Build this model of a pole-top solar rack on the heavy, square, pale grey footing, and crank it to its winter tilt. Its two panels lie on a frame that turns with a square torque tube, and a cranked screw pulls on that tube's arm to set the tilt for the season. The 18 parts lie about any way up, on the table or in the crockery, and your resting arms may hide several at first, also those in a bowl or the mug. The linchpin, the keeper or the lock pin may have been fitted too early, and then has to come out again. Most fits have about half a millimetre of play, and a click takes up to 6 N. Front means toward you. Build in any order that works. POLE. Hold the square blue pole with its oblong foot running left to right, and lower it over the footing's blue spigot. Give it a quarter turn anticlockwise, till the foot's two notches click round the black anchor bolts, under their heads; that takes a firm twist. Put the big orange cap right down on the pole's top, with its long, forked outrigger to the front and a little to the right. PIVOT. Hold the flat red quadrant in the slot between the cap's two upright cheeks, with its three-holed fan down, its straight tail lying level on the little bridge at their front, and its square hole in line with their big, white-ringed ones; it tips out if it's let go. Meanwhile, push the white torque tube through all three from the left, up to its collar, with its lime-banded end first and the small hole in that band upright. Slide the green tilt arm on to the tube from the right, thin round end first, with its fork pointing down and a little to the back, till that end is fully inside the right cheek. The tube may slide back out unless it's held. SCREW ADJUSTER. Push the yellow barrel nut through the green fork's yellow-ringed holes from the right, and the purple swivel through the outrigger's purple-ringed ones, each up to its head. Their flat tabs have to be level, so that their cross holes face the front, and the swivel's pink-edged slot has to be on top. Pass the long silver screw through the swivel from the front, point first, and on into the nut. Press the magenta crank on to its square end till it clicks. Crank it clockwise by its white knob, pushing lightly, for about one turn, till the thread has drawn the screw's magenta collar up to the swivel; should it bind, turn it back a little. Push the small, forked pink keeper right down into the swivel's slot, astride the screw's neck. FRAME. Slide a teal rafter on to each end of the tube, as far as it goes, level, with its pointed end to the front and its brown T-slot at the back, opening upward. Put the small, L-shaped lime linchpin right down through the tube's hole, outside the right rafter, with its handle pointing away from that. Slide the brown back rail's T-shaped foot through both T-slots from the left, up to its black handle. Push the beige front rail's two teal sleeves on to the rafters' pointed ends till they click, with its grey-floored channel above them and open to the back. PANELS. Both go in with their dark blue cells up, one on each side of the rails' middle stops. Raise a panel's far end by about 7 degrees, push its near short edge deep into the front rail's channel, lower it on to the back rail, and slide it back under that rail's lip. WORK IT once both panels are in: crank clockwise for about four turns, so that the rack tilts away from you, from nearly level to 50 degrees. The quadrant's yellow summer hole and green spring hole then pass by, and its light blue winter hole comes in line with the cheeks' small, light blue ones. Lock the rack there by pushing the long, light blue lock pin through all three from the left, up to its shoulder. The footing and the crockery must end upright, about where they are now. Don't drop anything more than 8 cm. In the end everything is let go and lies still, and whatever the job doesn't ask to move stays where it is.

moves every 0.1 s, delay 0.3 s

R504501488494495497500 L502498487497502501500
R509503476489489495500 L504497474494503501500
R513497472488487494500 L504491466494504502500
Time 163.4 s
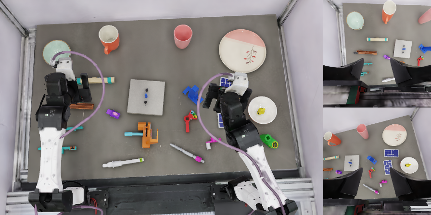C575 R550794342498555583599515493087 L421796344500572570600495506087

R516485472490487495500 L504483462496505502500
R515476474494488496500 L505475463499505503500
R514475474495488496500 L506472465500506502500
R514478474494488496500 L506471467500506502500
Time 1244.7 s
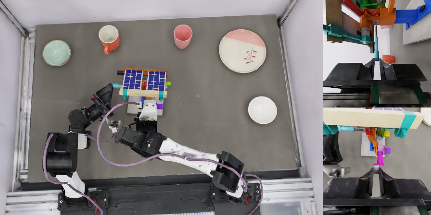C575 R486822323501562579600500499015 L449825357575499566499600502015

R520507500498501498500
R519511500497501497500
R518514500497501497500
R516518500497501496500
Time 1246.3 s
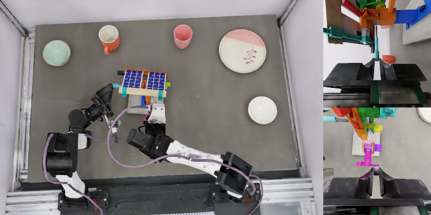C575 R494832323504561579600497498015 L449825357575499566499600502015

R491498498499500504500
R491497498499500504500
R491497498499500504500
R491497498499500504500
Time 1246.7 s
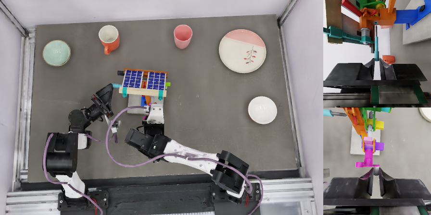C575 R493834323505562578600495498015 L449825357575499566499600502015

R491497498499500504500
R492497499499500504500
R494497500499500503500
R496496500
R497497500
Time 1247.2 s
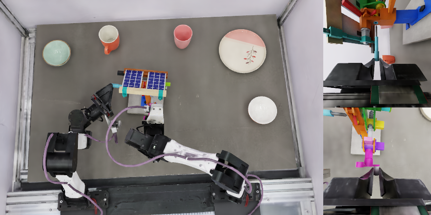C575 R492834323504562578600496498015 L449825357575499566499600502015

R498498500
hold
hold
hold
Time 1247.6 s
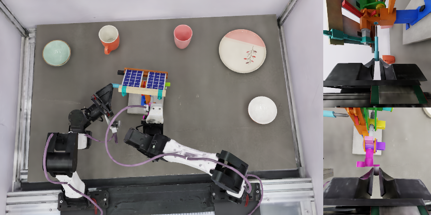C575 R491834323503563577600498497015 L449825357575499566499600502015

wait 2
R495500501
R491502501
R487503502
R485502502
R485498502
R488494502501501500500
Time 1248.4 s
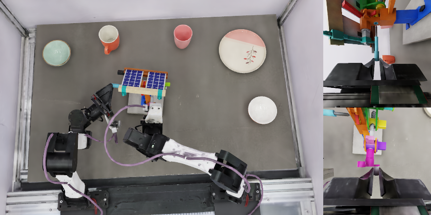C575 R490835323504564577600497498015 L449825357575499566499600502015

R491492502
R495492500
R502494500500501495500
R504496499500500494500
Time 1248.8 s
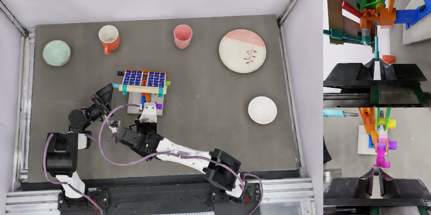C575 R484834323501564577600501498015 L449825357575499566499600502015

R505494499500500494500
R505492499501500494500
R506489500501500495500
R507488500501500495500
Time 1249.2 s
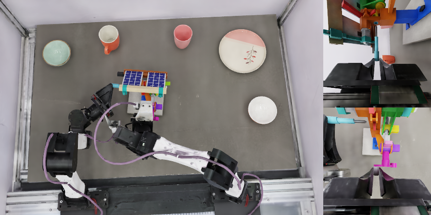C575 R481830324501564577600502498015 L449825357575499566499600502015

R510488501501501496500
R513487502501501496500
R516488502502501497500
R518487502502501498500
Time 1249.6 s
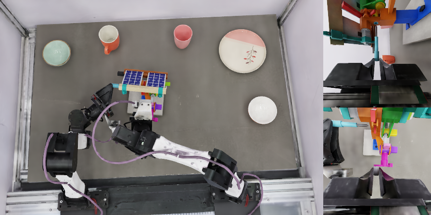C575 R481827324501564577600501498015 L449825357575499566499600502015

R517487500
R517488500
R515489500
R514492500502500497500
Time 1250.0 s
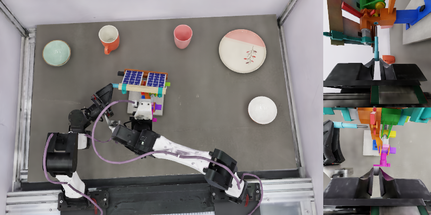C575 R481826324501564577600500498015 L449825357575499566499600502015

R514492500502500497500
R514492500502500497500
R513493500502500497500
R510495500501500497500
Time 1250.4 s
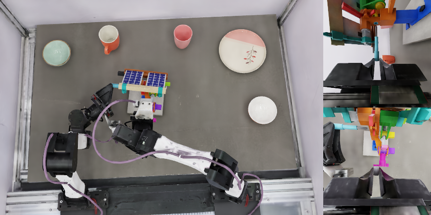C575 R482825324501564577600501498015 L449825357575499566499600502015

R507499500
R504501499
R503501499
R502501499
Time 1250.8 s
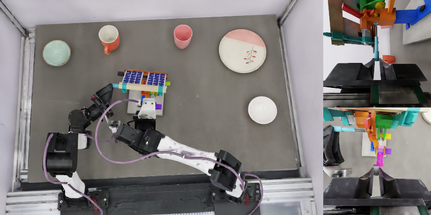C575 R484823324502563577600500497015 L449825357575499566499600502015

R502501500
hold
hold
hold
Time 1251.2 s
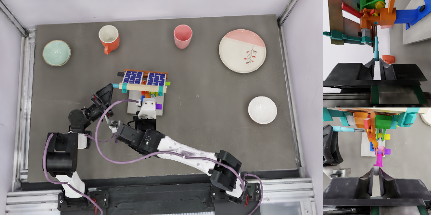C575 R485823324502563577600499498015 L449825357575499566499600502015

R504499500
R508497500
R512498500500500501500
R513499500
R511501501
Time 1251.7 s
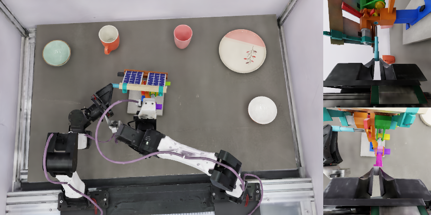C575 R486822324503563578600498498015 L449825357575499566499600502015

R507502501
R507505501
R509507501
R509510501
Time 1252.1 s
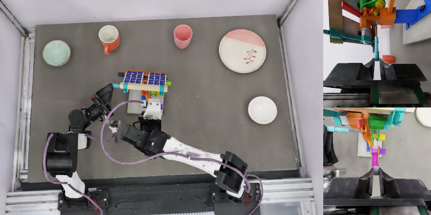C575 R490822324503562578600498497015 L449825357575499566499600502015

R508512501499500501500
R506515501
R505518501
R500520500
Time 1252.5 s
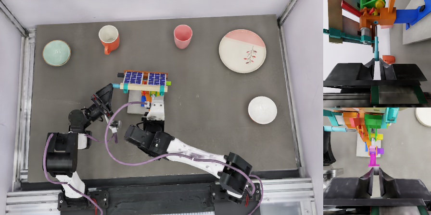C575 R492824324502562579600500497015 L449825357575499566499600502015

R497521500
R494517500
R492517500
R491518500
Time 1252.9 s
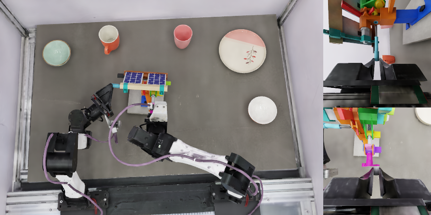C575 R495827323503562579600499497015 L449825357575499566499600502015

R490520500
R488521501498499500500
R486522501
R484523501
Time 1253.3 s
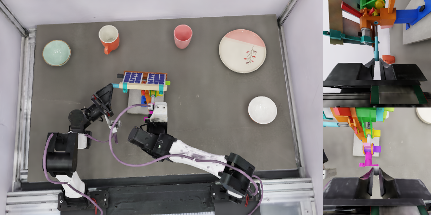C575 R495828323503561579600499497015 L449825357575499566499600502015

R484522501
R486519502
R486514503
R486512502
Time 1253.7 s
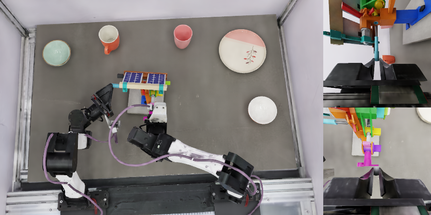C575 R495831323504562578600497497015 L449825357575499566499600502015

R486512502
R486512502
R487511502
R490506502499500503500
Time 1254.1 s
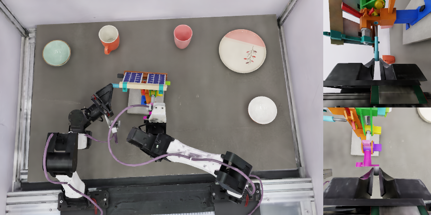C575 R494832323504562578600496498015 L449825357575499566499600502015

R493500502500500503500
R495497501500500503500
R496496500
R496496501
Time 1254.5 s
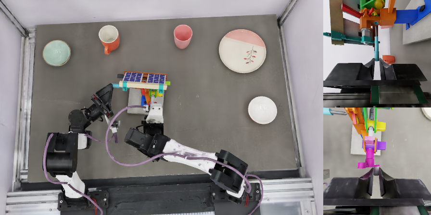C575 R492835323504563578600496498015 L449825357575499566499600502015

R497496501
R498496501
R498496500
R498497501
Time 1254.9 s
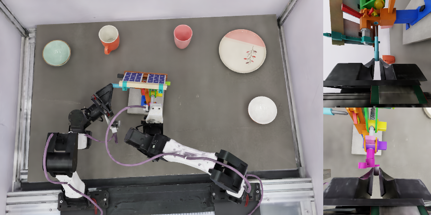C575 R491836323503563578600497498015 L449825357575499566499600502015

R499497501
R500497501
R500498501
R500498500
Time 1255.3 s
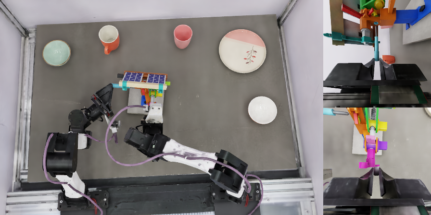C575 R491835323503563577600498499015 L449825357575499566499600502015

R500498501
R500498501
R500498501
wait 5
R501500500499502500500
R502501499498504500500
R500501500498504499500
R497503500498504499500
R493504501
